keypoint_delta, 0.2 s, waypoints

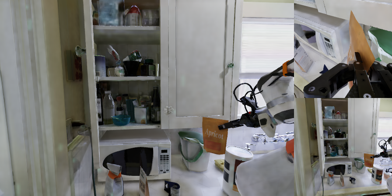R 382 224 711, -63 44 64, 75 13 65, 6. Camera 611, 0 10 100, 100 1 0

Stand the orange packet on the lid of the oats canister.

R540473497509499511502499502
